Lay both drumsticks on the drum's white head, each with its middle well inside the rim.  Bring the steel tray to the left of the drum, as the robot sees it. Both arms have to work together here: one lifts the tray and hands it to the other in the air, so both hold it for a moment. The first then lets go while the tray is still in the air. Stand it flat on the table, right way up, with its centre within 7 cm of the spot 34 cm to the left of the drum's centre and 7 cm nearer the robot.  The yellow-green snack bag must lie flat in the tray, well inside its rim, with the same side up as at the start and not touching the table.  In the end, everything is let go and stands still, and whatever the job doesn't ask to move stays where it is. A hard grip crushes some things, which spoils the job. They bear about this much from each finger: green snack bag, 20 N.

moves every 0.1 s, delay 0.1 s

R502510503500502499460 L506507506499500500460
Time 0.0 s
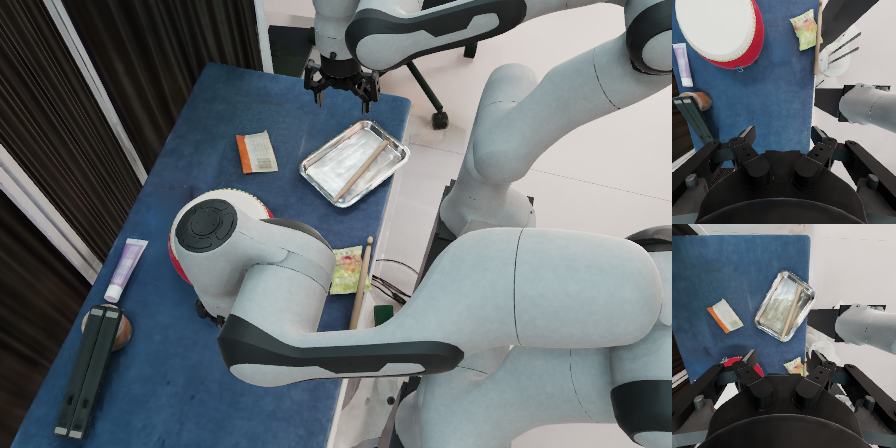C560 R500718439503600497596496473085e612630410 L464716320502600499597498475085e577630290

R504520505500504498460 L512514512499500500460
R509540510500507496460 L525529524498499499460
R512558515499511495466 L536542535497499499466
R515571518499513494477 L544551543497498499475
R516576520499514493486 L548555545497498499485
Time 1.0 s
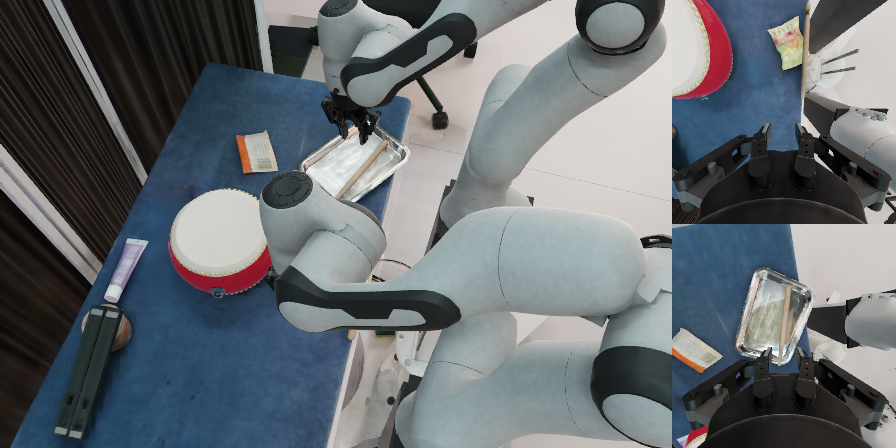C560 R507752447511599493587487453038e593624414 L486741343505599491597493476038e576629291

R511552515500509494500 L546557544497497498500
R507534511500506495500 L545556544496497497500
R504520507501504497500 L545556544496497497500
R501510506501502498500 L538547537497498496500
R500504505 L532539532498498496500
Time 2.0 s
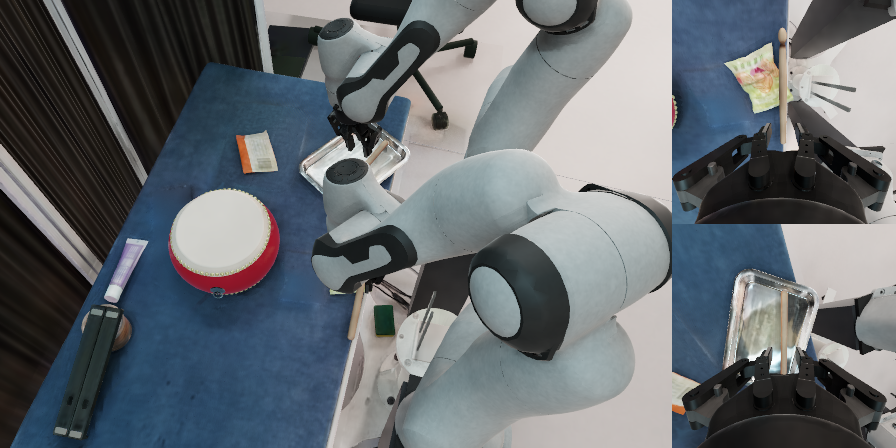C560 R511767451517598491582481445038e576622421 L508766363508598484597489478038e555623305

R500502501 L502502503
L502502503
L503502502
L503502502
L502501501
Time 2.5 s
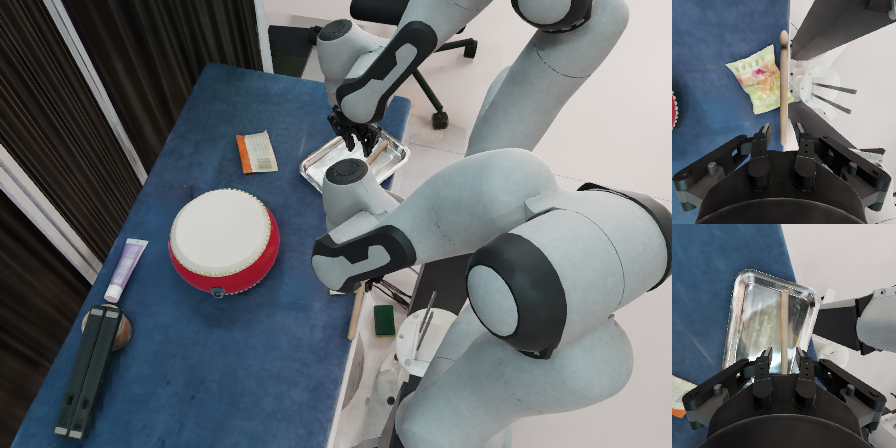C560 R511767452517598491581481445038e575622422 L508767364508599485597489479038e554623306

hold
hold
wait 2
R502509498 L499510497
R504520497 L499520494500501500500
R507529495 L500529492
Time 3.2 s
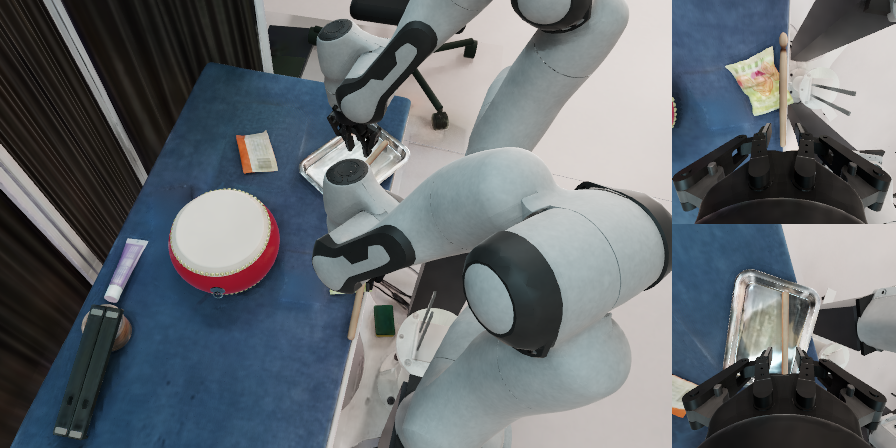C560 R510768452517598492581481445038e574622422 L508768364508599486597489479038e553623307

R509533494 L500532489
R509531494 L498530488
R507527494 L497526490
R505522495 L497521491
R504518495 L497517493
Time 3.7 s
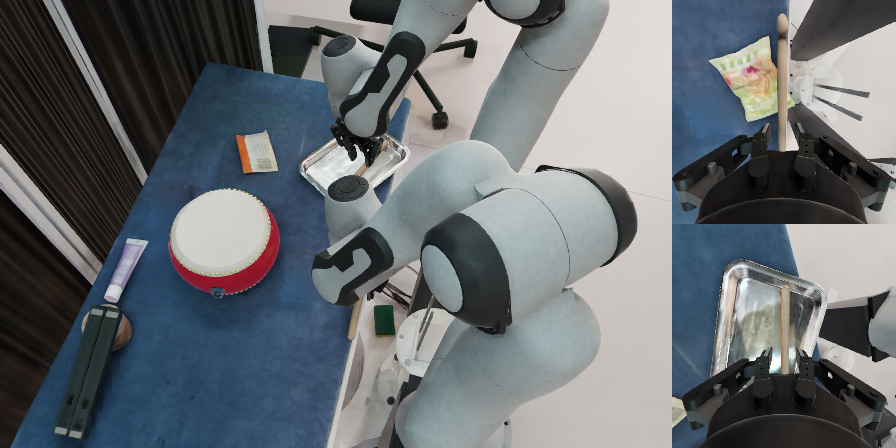C560 R513777451517598492581482445038e566623425 L509777363509599486597489479038e544623312

R503513495 L497513493
R503511495 L497511493
R502511495 L497511493
R502510495 L497509493
R503510495 L497509493
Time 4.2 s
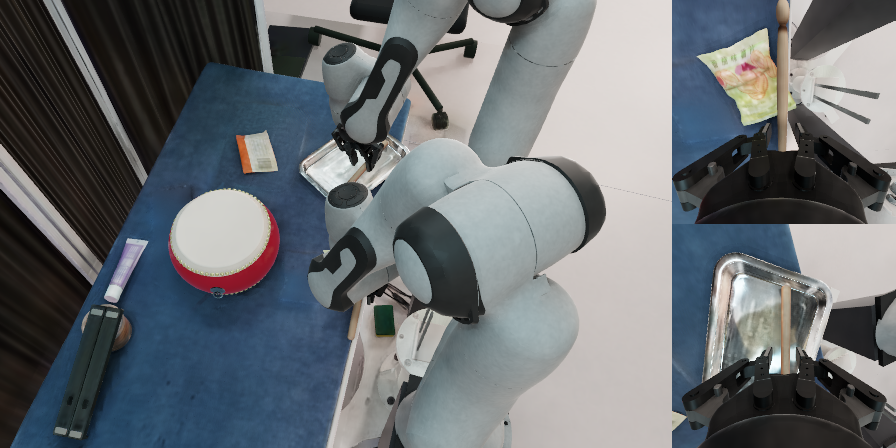C560 R513781451517598492581481445038e561624428 L509781362509599486597488479038e537624315

R503510494 L497509493
R503508494 L497507493
R502506495 L496505493
R502504495 L496503493
R501502495 L496502494
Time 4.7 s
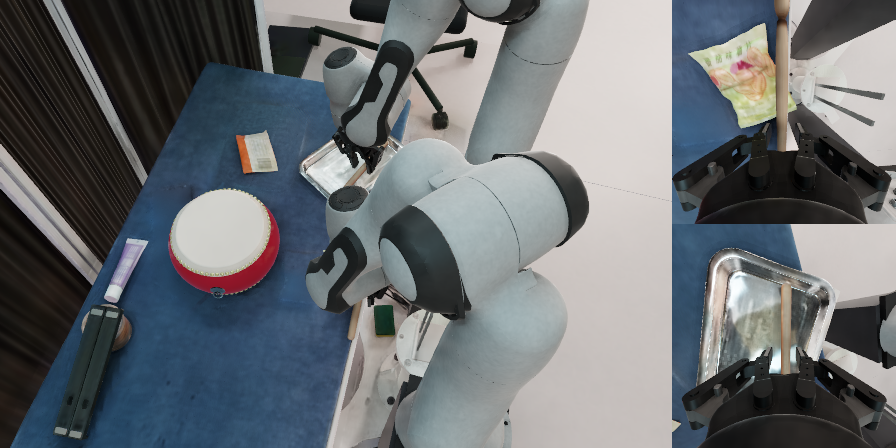C560 R514784451517598492581481445038e558625429 L510783362509599486597488479038e534625317

R501502495 L495502494
R501502495 L495502494
R501502495 L496501494
R501501495 L498501496
R500501497 L500501498
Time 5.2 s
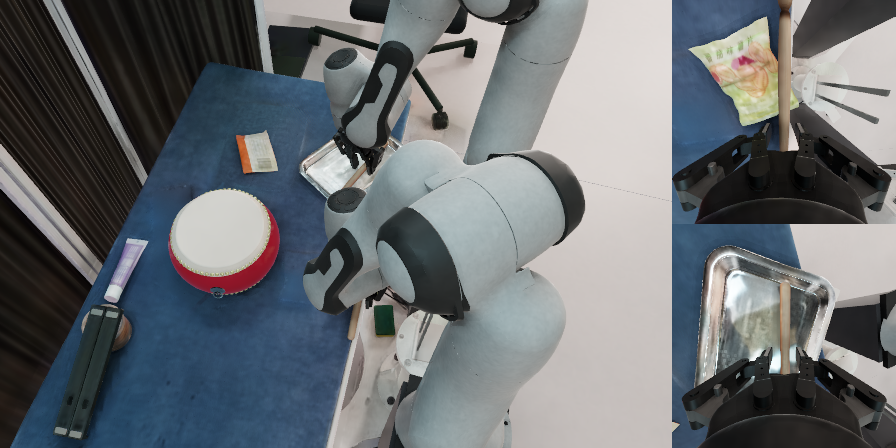C560 R514784450517598492581481444038e558625429 L508783361508599485597489478038e533625317

hold
hold
hold
hold
hold
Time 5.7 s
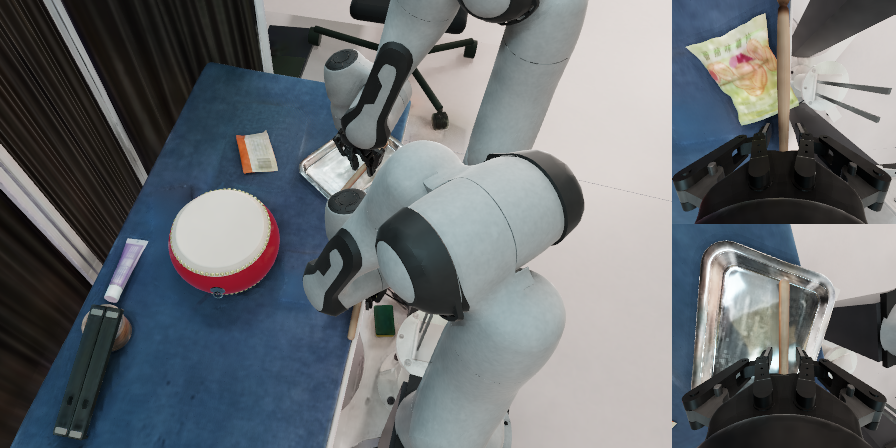C560 R514784450517598491581481445038e558625429 L508784361508599485597489478038e533625317

R500500500500500499462 L500499500500500499462
R500500500500501499462 L500499500500500499462
R500500500500501499466 L500499500500500499465
R500500500500501499476 L500499500500500499475
R500500500500501500485 L500499500500500499484
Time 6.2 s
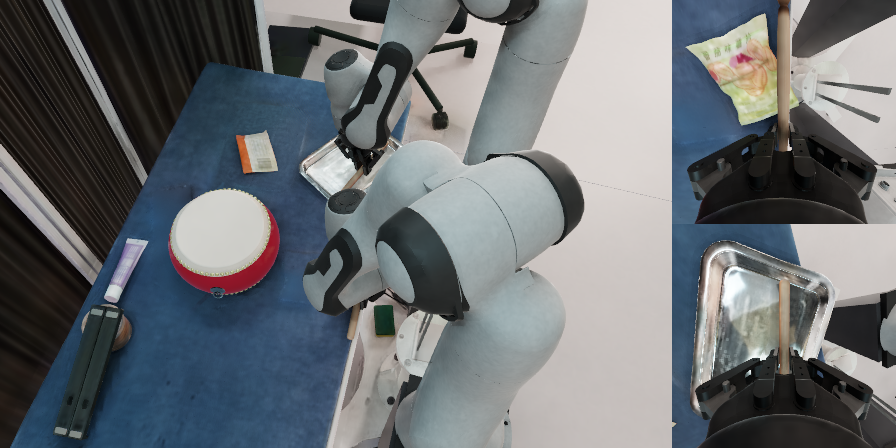C560 R514784450517598491581481445015e558625429 L508784361508599485597489478015e533625317

R500500500500501500485 L500499500500500499485
R500500500500501500485 L500499500500500499485
L500499500499501499485
hold
hold
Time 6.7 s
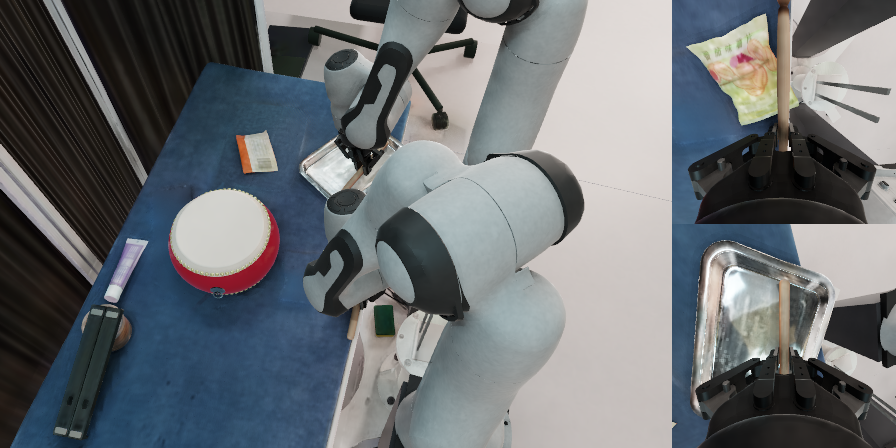C560 R514784450517598491581481445015e558625429 L509784361509599485597488478015e533625317

hold
hold
R500486500 L499494501
R500472500 L499488500
R495450496501497500490 L499477500
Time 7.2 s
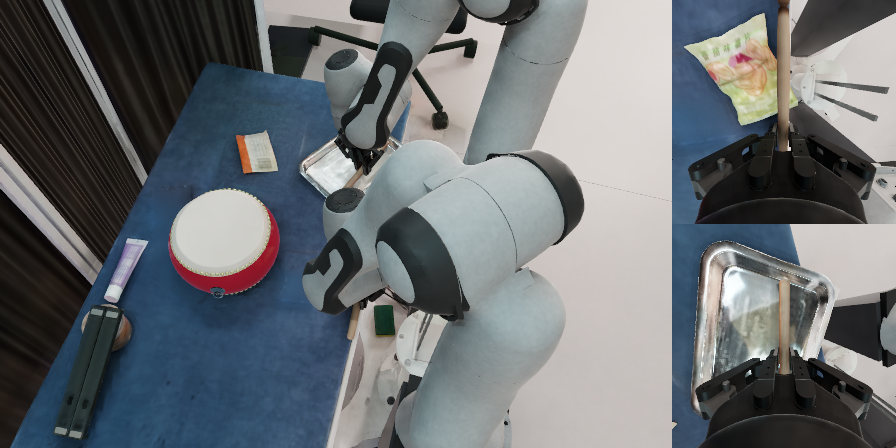C560 R514784449517598491581481445015e559625428 L509783361510598484597487478015e535625316

R489431493501494501490 L499467500
R481419487502488503490 L496458497500499504490
R476415481504483505490 L493452494500498505490
R472419475504480506490 L488450489499496506490
R470425472505478506490 L484451484499494506490
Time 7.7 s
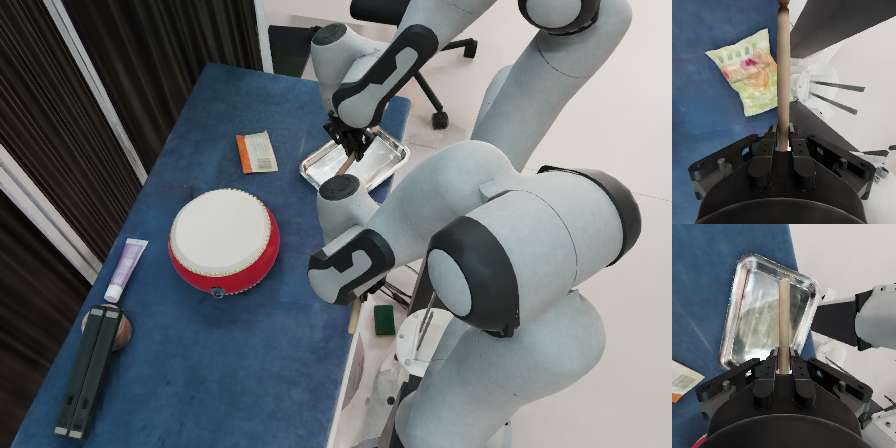C560 R507763445516598492586482452015e577622420 L508773361512598484597485480015e547623310

R464439468504476505490 L481453482499493506490
R458451464504476504490 L481455481499492505490
R451470460503476503490 L481457480499491505490
R446484457503477502490 L480458479498491505490
R443495456502478501490 L476461476498490505490
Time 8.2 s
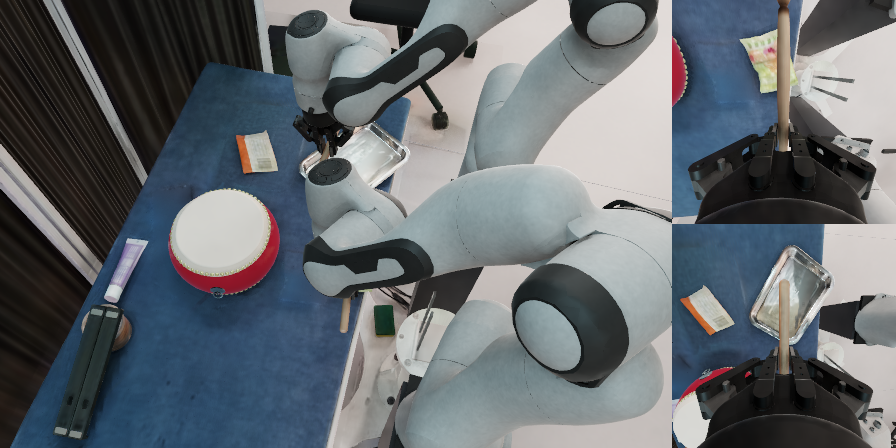C560 R491743431508600500596492475015e588623415 L502757355510598482599488489015e564625300

R439502456502479501490 L473463474497490505490
R434505457502479502490 L468468470496490505490
R432506457502478502490 L466472467495490505490
R431505458503478503490 L464478465495490505490
R430504459503478503490 L463482464495490505490
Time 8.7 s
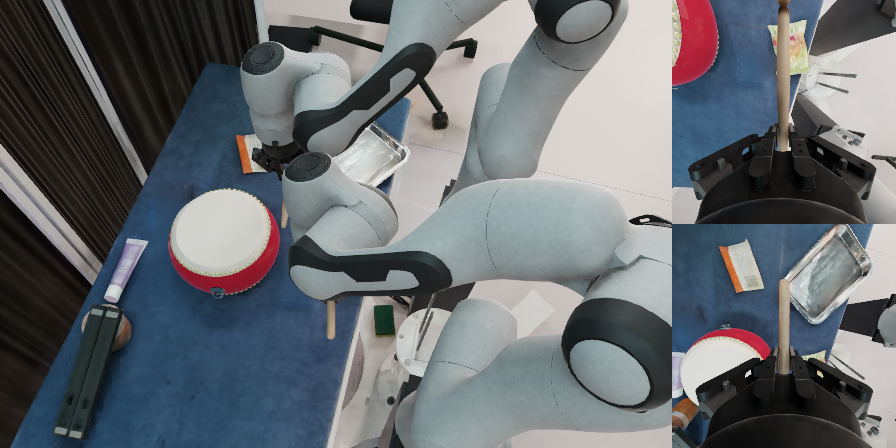C560 R470743412505600503600495499015e572622416 L494745347509598481600491501015e573627296

R430504460504478504490 L463487464495490505490
R430504460504478504490 L463490463495490504490
R441511469504482503490 L463493463495490504490
R453518478503486502490 L463494464495490504490
R468523490503490502490 L462496465495490503490
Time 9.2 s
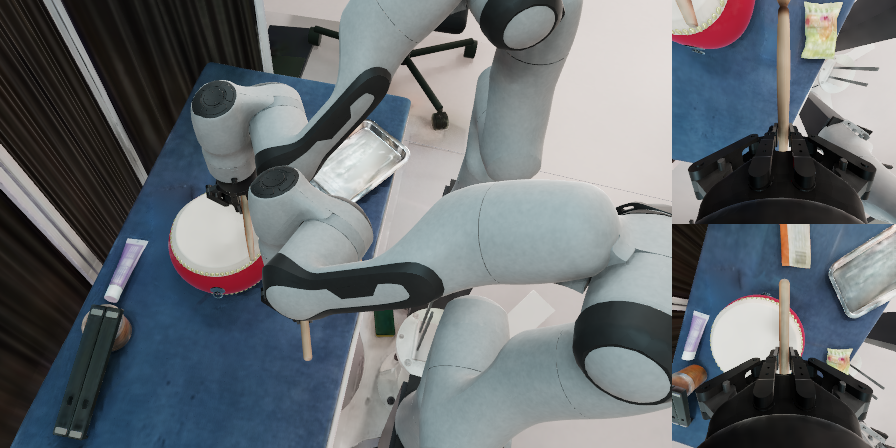C560 R449745396500600506598499521015e553626415 L481741336508597479599495513015e573627299

R479524499502493501490 L461496466495491503490
R486518503502495501490 L463498469495491503490
R490511505502496502490 L464499472496492503490
R491505506503496502490 L470500478496493503490
R491501507503497503490 L475501483497494503490
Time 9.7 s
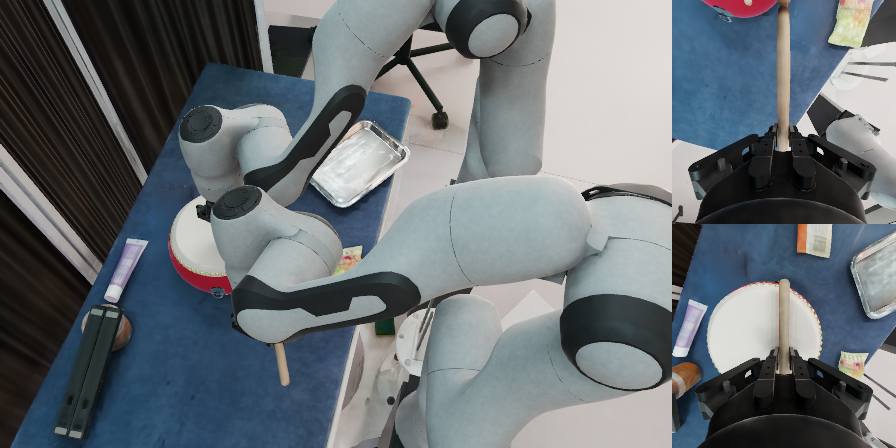C560 R445754392500600505597499525015e543630415 L471739324509597477597497523015e568626303

R492501507503497502490 L482502489497496503490
R492503507503497502490 L486502493497497503490
R492505507503497502490 L489502495497498504490
R492506507503497502490 L491502496497498504490
R492506507502498502490 L491502496498498504490
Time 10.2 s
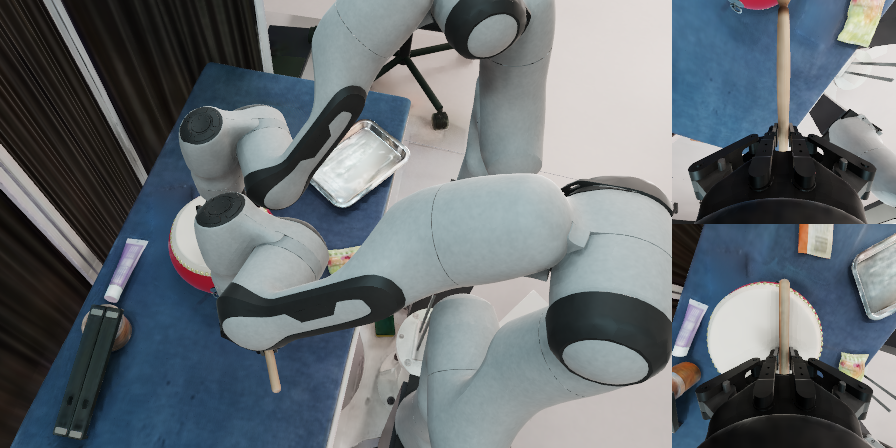C560 R445754392500600506597499526015e542630415 L467739322510597476597496526015e564625304

R492506507502498502490 L492502496498498504490
R492506507502498502490 L493502496498498503490
R492506507502498502490 L496502497
R492506507502498502490 L498502498
R492506507502498502490
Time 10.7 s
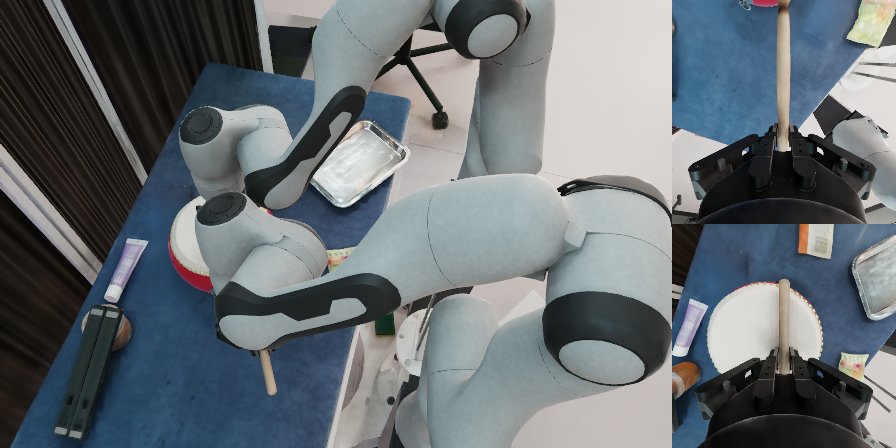C560 R445754392500600506597499526015e542630415 L465739321507596474596500527015e563625304

R492506507502498502490
R492506507502498502490
R492506507502498502490
R492506507502498502490
R492503507502498502490
R492500507502498502490
R492500507502498502519
R492500507502498502519
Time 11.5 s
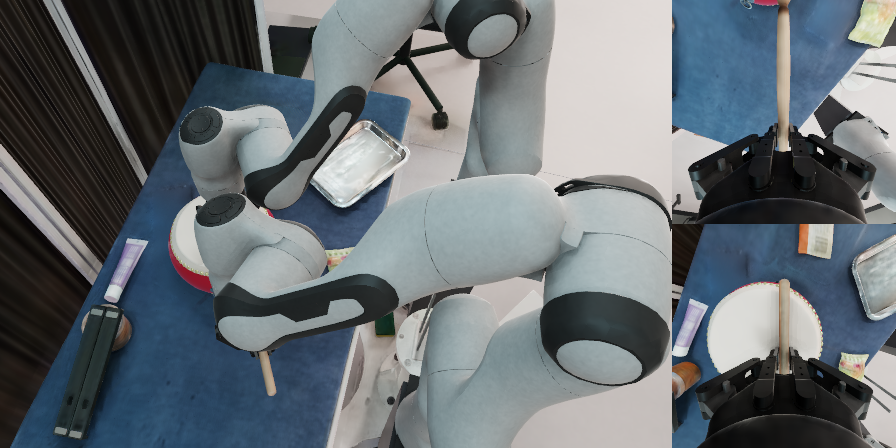C560 R445754392500600506597499526015e542630415 L465739321507596474596500528015e563624304

R492500507502498502519
R492499507502498502510
R493499506502498502500
R495498505
R498499504
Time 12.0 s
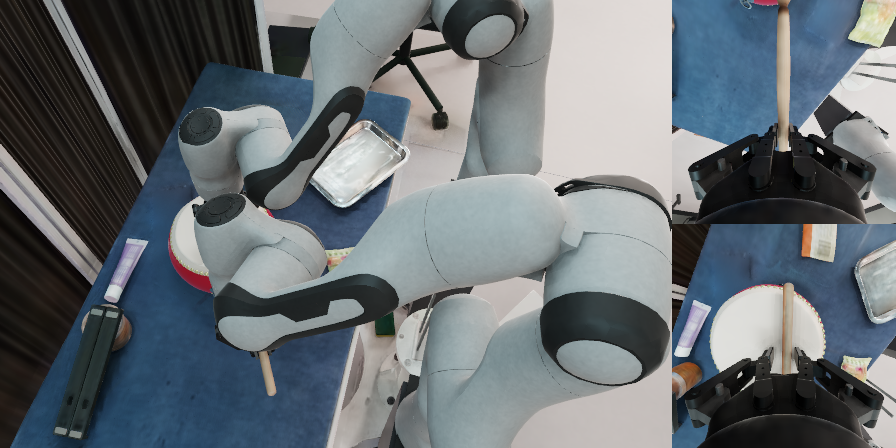C560 R443755393498600507596500527034e542630415 L465739321507596474596500528015e563624304

R500498502
hold
hold
hold
R501486499
R501473499
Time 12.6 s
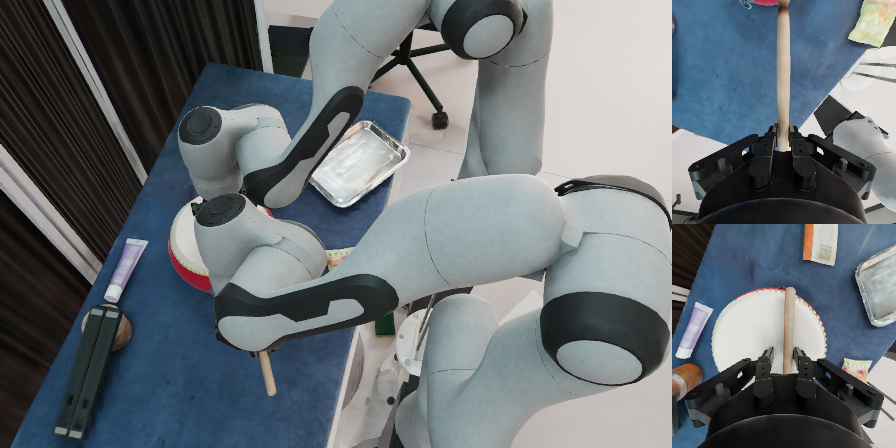C560 R442755394498600507596500528034e542630416 L465739321507596474596500528015e563624304

R508458508499498501500 L495500511
R518446517497496502500 L490501521
R535457534493492504500 L479503540
R549473547490488506500 L469505557
R561490558489486507500 L461509570
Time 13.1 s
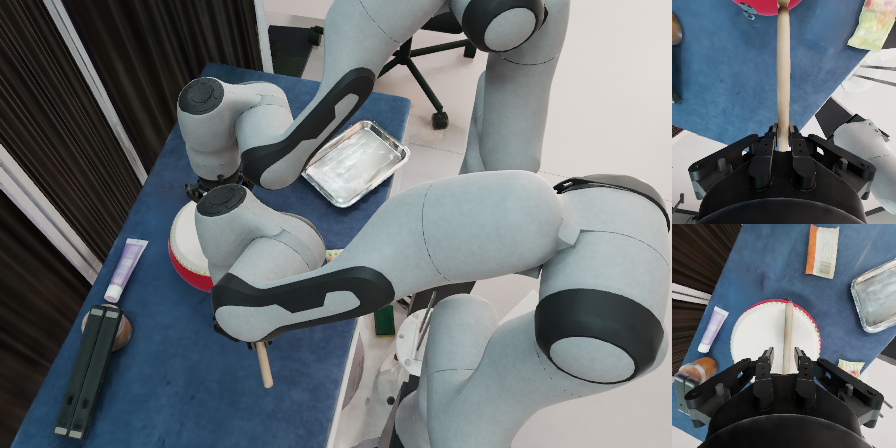C560 R442743399493600504594505532034e550627416 L463738325505596474596502527015e560624305

R565502561488485509500 L457512576500499497490
R565506560488485510500 L454514578501499496490
R563507557488484511500 L454515577501499496490
R561508554488484512500 L454515576501498495490
R558509552487484512500 L455514575500498495490
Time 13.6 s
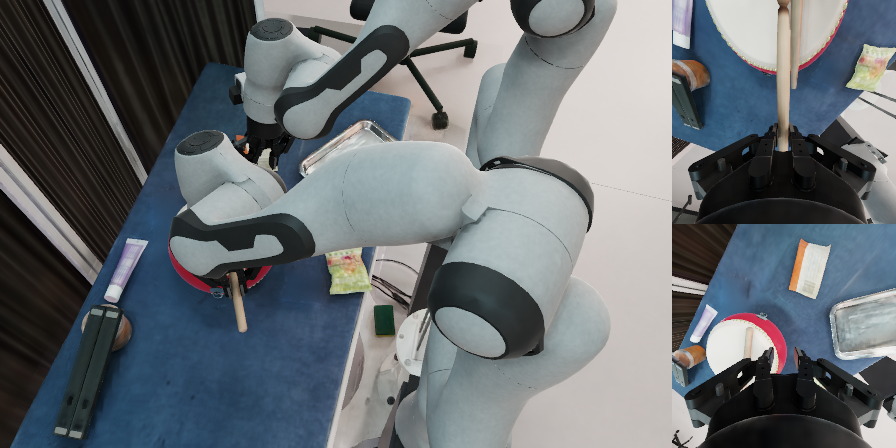C560 R460743424485598488586520548034e569622419 L450739351502597474597504525015e538623309

R556512549487484513500 L456514575499497495490
R553514547487484513500 L456514574499497495490
R551516544486483513500 L464521561499497495490
R549518541486483512500 L471527547500497495490
R547518539485483512500 L480532529500497496490
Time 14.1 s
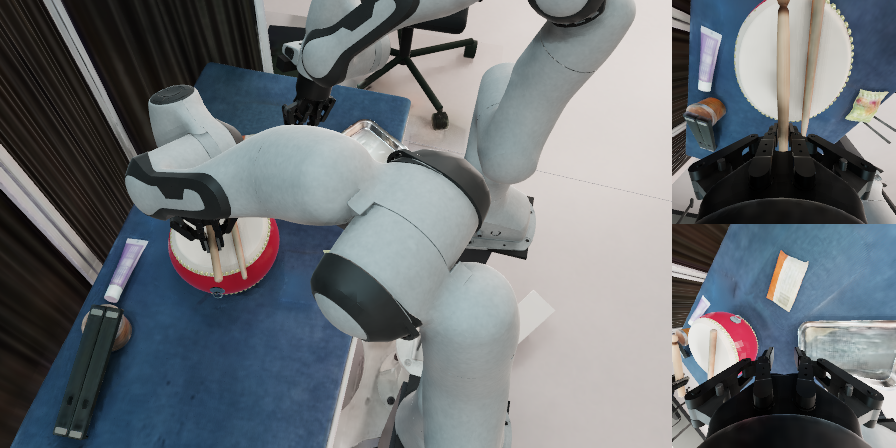C560 R479749448476593471571537559034e579622425 L436743375503597475597503525015e513630315

R544518539485483512500 L487533515499498496490
R542520542485483511500 L491526507499498497490
R539521546485483511500 L493520504
R537522550485483511500 L494514504
R535524553486483511500 L494510504
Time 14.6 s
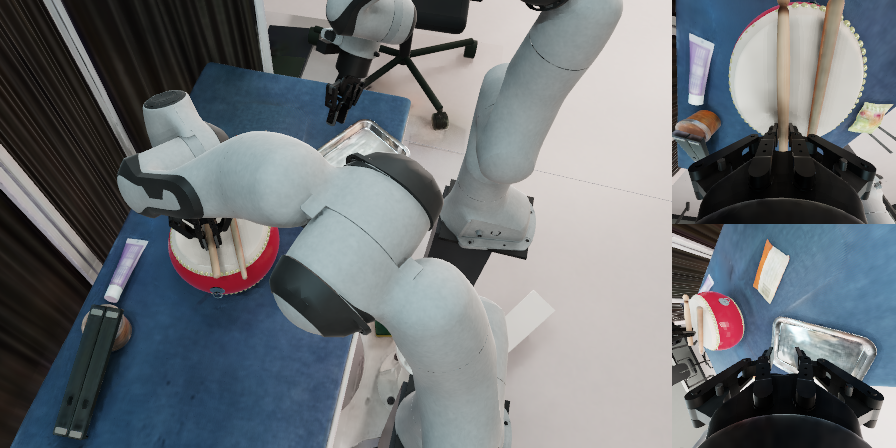C560 R498756466472583451552556564034e575624433 L434752380507596474597500526015e503636318

R535526555486483510500 L494508504
R534528555486482510500 L494508504
R533532555486482510493 L494509504
R531535555485482511493 L494510504
R522538544486484510500 L494511503
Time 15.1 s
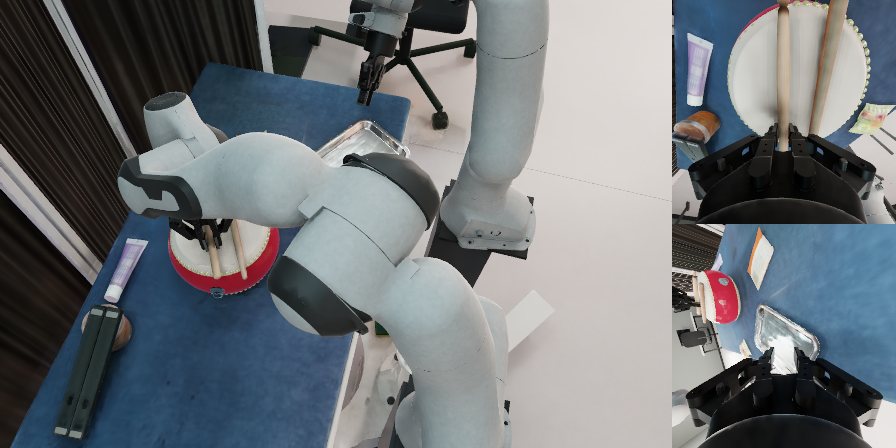C560 R516763487474571435532570564029e550632446 L434753380507596474597500526015e502636319

R513539533487487509500 L495511503
R500530517490491507500 L495510503
R491517506493495506500 L495510503
R486505500495497506500 L495510503
R484496498496499506500 L495510503
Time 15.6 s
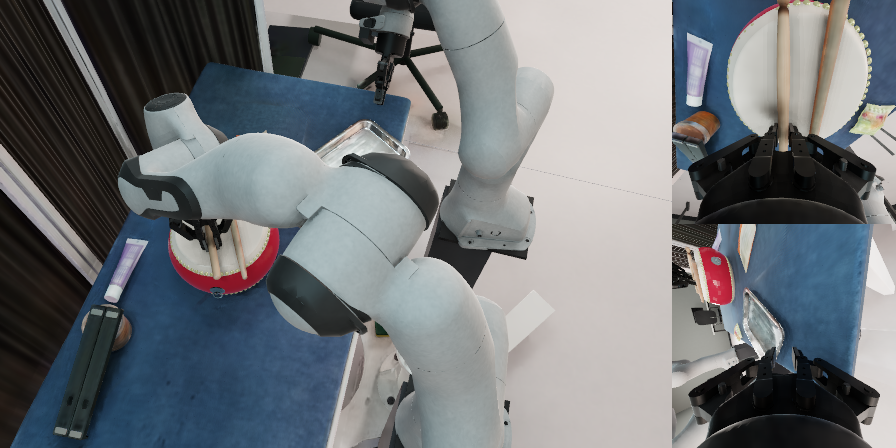C560 R525775498481563425521577560027e536648462 L433753380507596474597500526015e502636319

R485492498497501506500 L495510503
R487492498497501506500 L495510503
R491495498498501505500 L495510503
R494498498499501503500 L495510503
R497500498 L495510503
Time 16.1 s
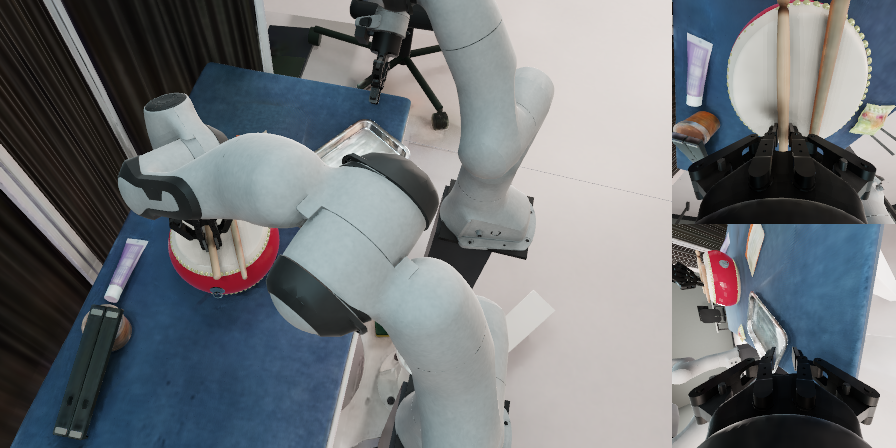C560 R521774498479561423517579558027e535649463 L433753380507596474597500526015e502636319

L495510503
L495510503
L495510503
L495510503
R500507496 L495505503
R499513492 L495499503
R498520489 L495499503500498499517
R498525487 L495500503500498499517
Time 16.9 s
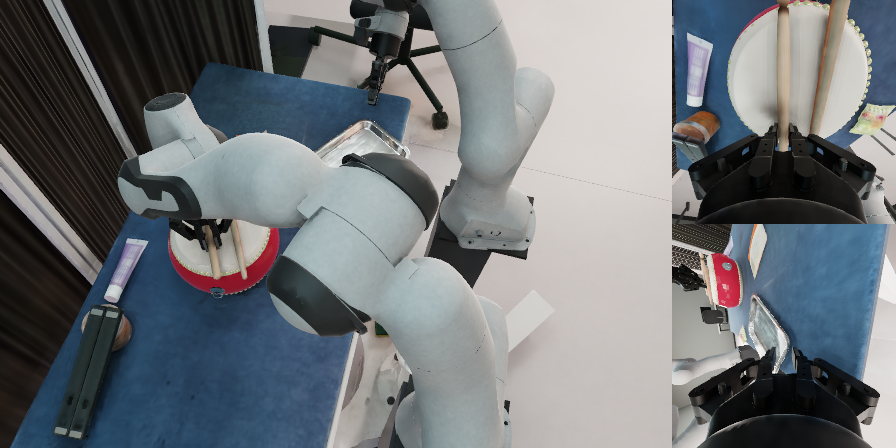C560 R520775496478559423516580557027e535650464 L433753380506596474597501526015e502636319

R498526487 L496501502500498499517
R499523488 L497502501500498499509
R499518488 L498493501
R499513488 L498483501
R498509489 L498469497
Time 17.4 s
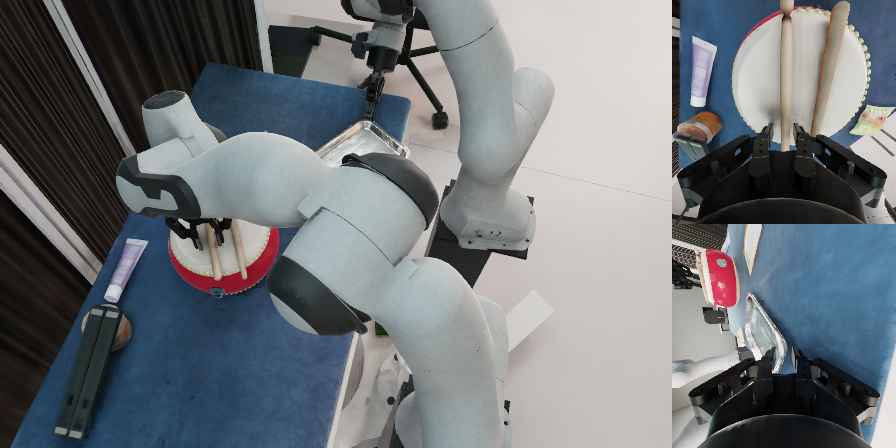C560 R519781491477558422516581556027e533652464 L432752381506596474596501526032e503636319

R498507489 L499458492
R498505490 L501458491
R498504490503500499500 L502460486
R498504489 L502467483501500497500
R498505488 L502473482501500496500
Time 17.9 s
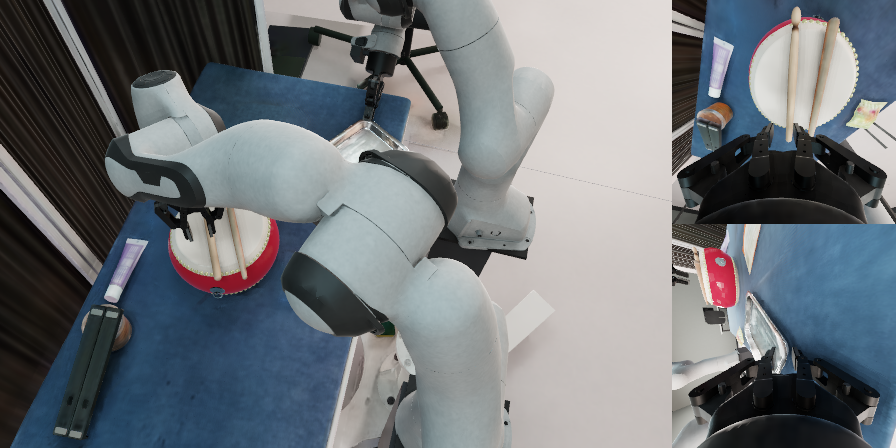C560 R518782489477558422516582556027e532652464 L430739379504596473596504528032e507633317

R499505489503500499500 L502479483502500496500
R499505489503500499500 L502484485502501496500
R499505490503500499500 L503490490502501496500
R499505490503499499500 L505492491502501496500
R499505490503499499500 L506493492502500496500
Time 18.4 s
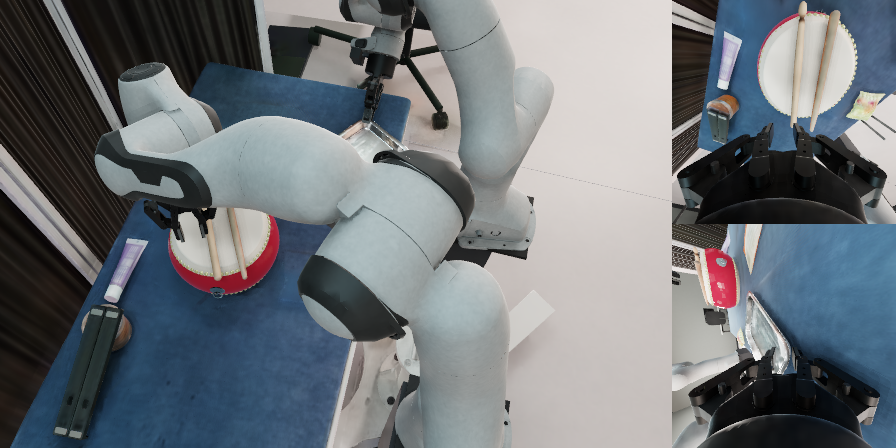C560 R517782487476558422516582555027e533651463 L429732374504596473596504528032e511631315

R499505489503499499500 L506492492502500496500
R499505489503499499500 L505491491501500496500
R499505488503499498500 L505491490501500496500
R499505489503499498500 L505491491502500496500
R499505490503500498500 L504493493502501496500
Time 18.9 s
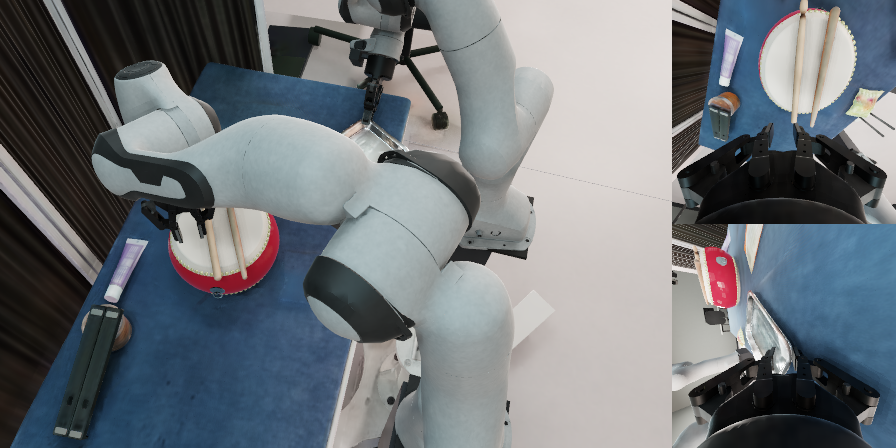C560 R517782486477558422516582556027e533650462 L429729372504596473596504528032e512630315

R499505491503500498500 L505496495502501496500
R500505491 L505498496502501496500
R500505492 L506499497502500496500
R500505492 L506499497502500496500
R500504492 L505499497502500496500
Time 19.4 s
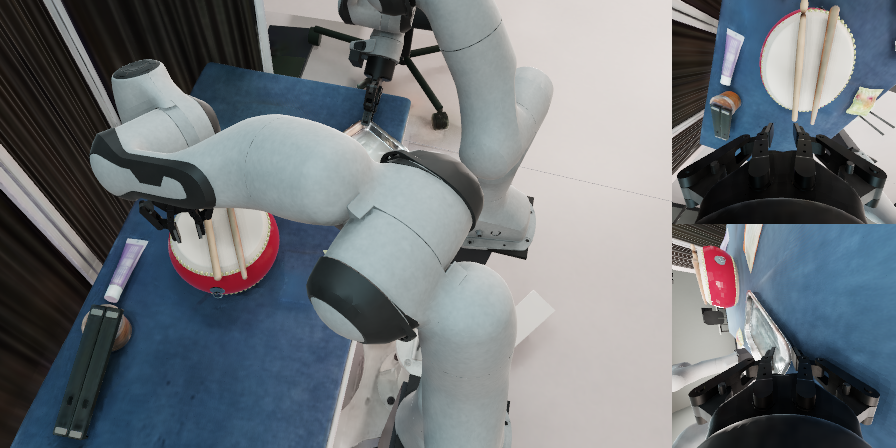C560 R517782485477559423516581557027e533650461 L429728372505596473596503528032e513630315

R500503493 L504499497501500497500
R500502495 L503499497
R500502496 L502500499
R501502497
R501502498
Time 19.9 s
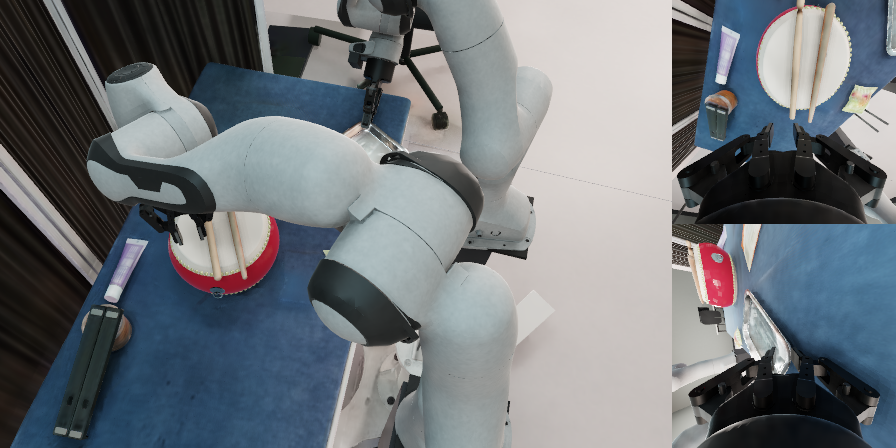C560 R517783484477560424516580558027e533649460 L430728371508596474596500528032e513630314

R501502498
R501502498
R501502498
R501502498
R501502498
R501502498
R501502498
R501502498
R501502499
R500502499499500499473
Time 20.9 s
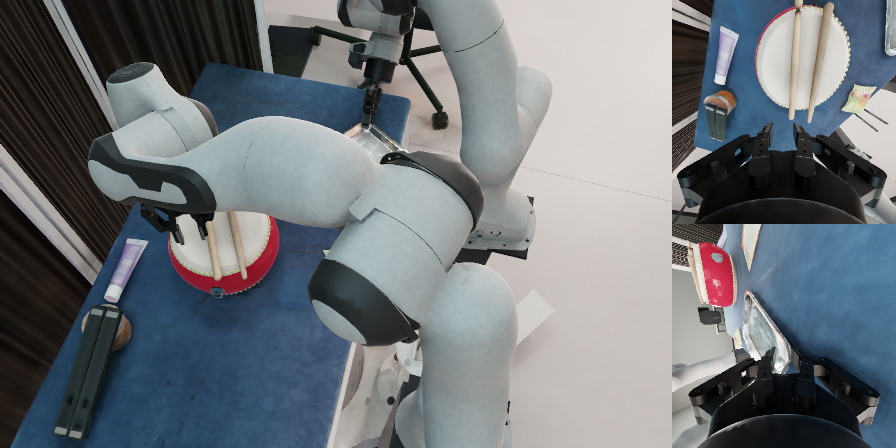C560 R517783484477560424516580558027e533648460 L430728371508596474596500527032e513630314

R500502499499500499473
R500502499499500499478
R500501504500500499487
R500501506501500499490
R500501506501500499490
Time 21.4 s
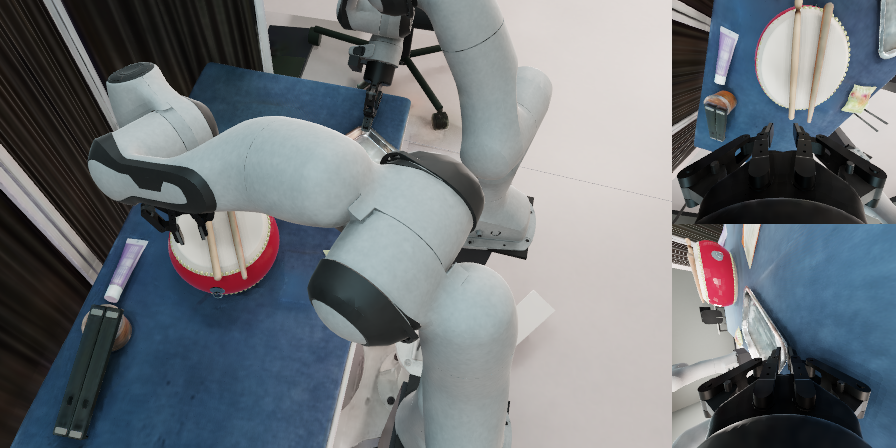C560 R517783482478559423516580557011e533648460 L430728371508596474596500527032e513630314

R500501506501500499490
R500501506
R501501506
R501501506
R502501504
R503491505
R504480505
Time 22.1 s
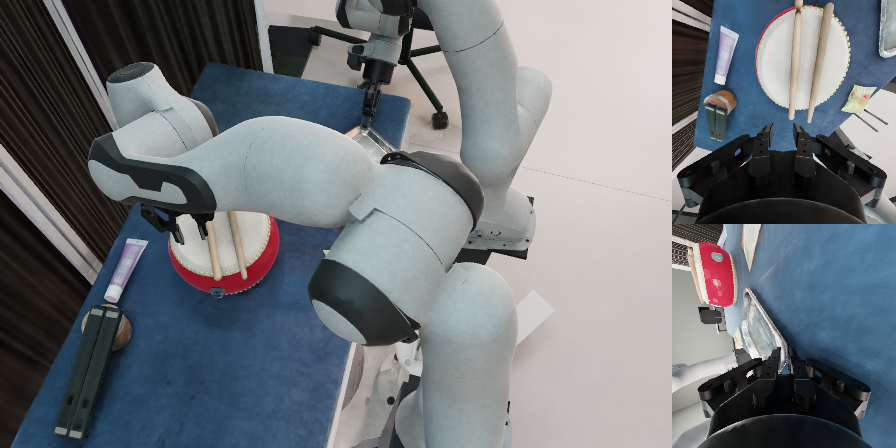C560 R516783483478560423516580558011e533648460 L430728371508596474596500528032e513630314

R505466506
R505451505
R504440503
R502433500498499502490
R502436497497499503490
